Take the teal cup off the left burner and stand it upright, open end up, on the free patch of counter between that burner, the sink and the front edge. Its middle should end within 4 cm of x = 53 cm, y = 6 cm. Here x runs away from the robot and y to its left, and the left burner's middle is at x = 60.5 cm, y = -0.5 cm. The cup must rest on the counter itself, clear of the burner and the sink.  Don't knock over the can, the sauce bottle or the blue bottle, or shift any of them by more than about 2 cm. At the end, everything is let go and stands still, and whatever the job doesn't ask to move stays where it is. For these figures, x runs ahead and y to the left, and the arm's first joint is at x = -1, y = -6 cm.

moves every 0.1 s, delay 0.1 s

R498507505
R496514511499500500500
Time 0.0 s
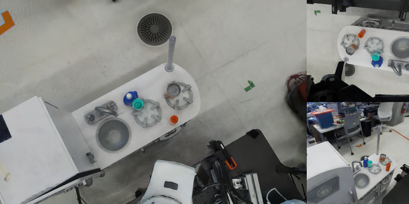C580 R514667235515597520418524448088e585586136

R490531524498499501500
R486546536497499501500
R484560547496499501500
R482569554494499500500
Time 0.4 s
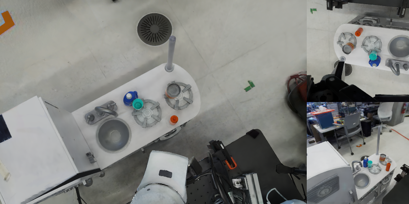C580 R511677241513597518418521446088e580583145

R480573556494498500500
R478573558494498501500
R476572558494498501500
R475571558494499501500
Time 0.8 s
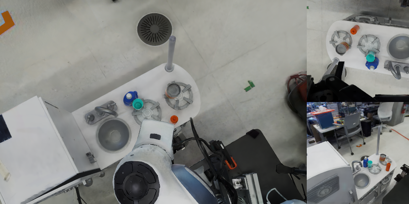C580 R506699255512598513419518443088e568581166

R475572558494499501500
R474573558494499501500
R475575557495499502500
R475577557495499502500
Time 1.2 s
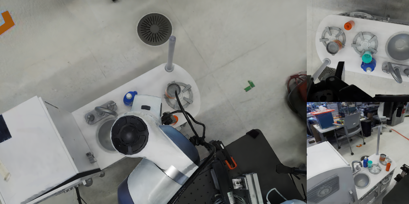C580 R500719269511599507421513440088e558587192

R476578556495499502500
R476579555495499501500
R477580555496499502500
R477581554496498502500
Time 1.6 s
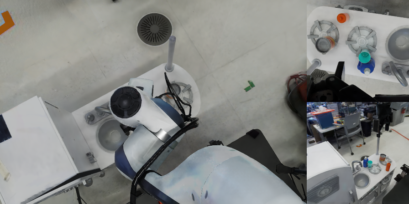C580 R495742282509600501420508440088e550602213

R479582552496497502500
R479583551496496502500
R480585548496496502500
R482587546496496502500
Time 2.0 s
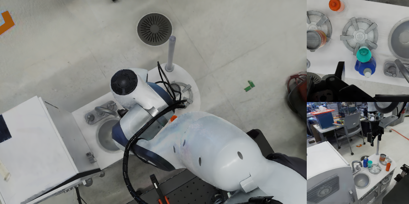C580 R490765293507600496421503439088e545622229

R485586540497496501500
R487584535497497501500
R491573528498498500500
R493563522
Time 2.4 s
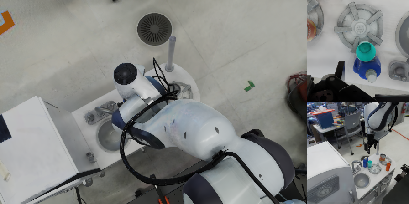C580 R486789301504600493422499437088e541645237

R494546517
R495532513
R497517510500498498500
R498507508500498498500
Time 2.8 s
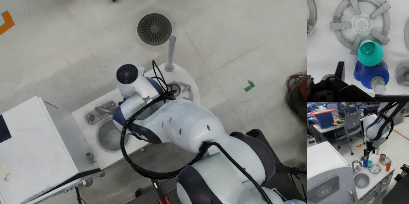C580 R485801304503600493422498438088e540659238

R500501506500498498500
R501499505500498497500
R502500503499498497500
R502501502
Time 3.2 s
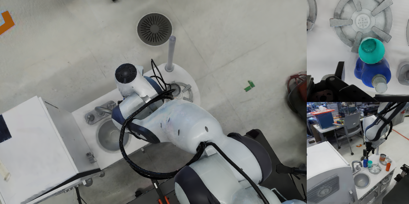C580 R485801305505600493422500437088e539661238

R501502501
R501502500
hold
hold
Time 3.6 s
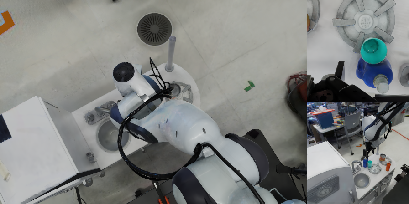C580 R485802305506600493423500436088e538662238

hold
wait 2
R500507498
R500515497
R499529497
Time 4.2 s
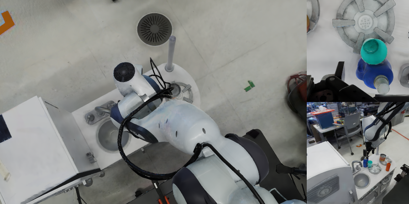C580 R485803305506600492423500436088e538664237

R499542498
R498548500
R498551502
R497543504
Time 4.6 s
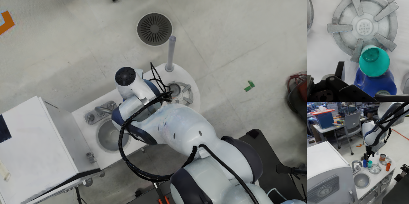C580 R486814303507599491423500436088e537673236

R497535506
R497523507
R497514507
R498509507
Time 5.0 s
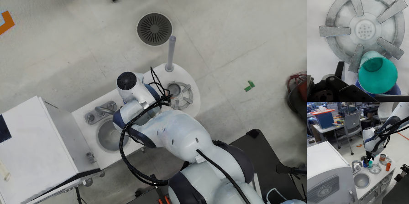C580 R485823303506599492423500436088e537684233

R498507505
R499505504501500501460
R499504503501500501460
R500503502501500501460
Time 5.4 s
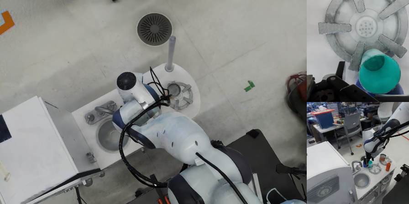C580 R485824304506600492423500436076e537687232

R500502502501501501460
R500502502501501501460
R500502502501501501460
R500502502501501501460
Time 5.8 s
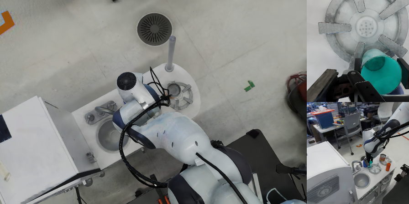C580 R485824304506600493423500436048e537687232

R500502502501501500460
R500502502501501500460
R500502502
R500502501
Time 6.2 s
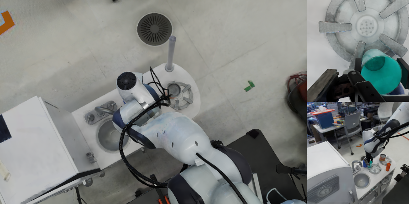C580 R485824304506600493423500436048e537688232

hold
hold
hold
hold
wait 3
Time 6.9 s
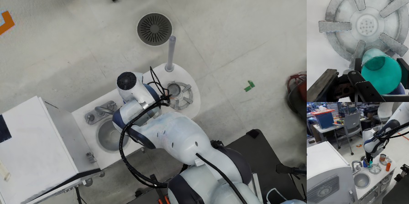C580 R485824304506600493423500436048e537688232

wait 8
R501497499
R501493499
R502480497
R503468494
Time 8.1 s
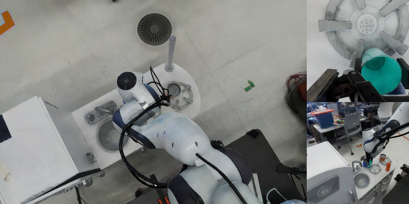C580 R484824305505600494423500437048e537686233

R505461478498504499490
R507455463497507498490
R510460448496510498490
R514467437495510497490
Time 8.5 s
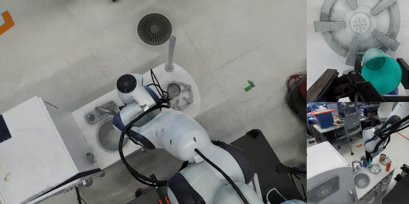C580 R482820301503600495418500442048e536677234

R517473430495511496490
R517476427495511496490
R515482429496509497490
R514487432497508497490
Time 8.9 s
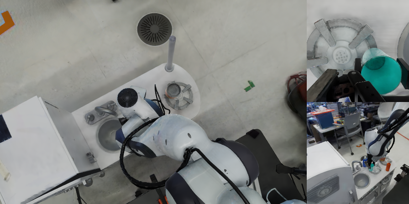C580 R484819284503600492412499452048e534666235

R512498448497505497490
R510508464498502498490
R507509479
R504509489
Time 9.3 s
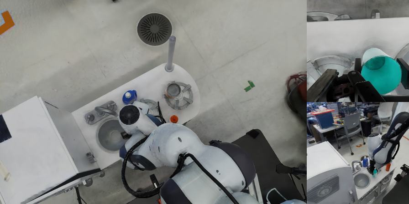C580 R487824272505599491410500456048e531664234

R501507493
R498504496
R496502497
R495501497
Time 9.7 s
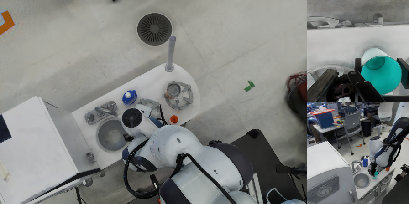C580 R489827272505599491410500456048e531667233

R496501496
R497501495
R497501494
R497501494
R497501494
R497501494
R497501494
R497501494
R497501494
R497501494
R497501494
R497501494
R497501494
R497501494498499500540
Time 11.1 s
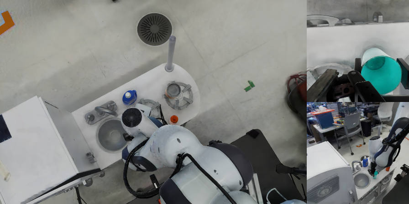C580 R488827272505599491410500456048e531667233

R497501494498499500540
R497501494498499500540
R497500494498499500533
R496496495498499500525
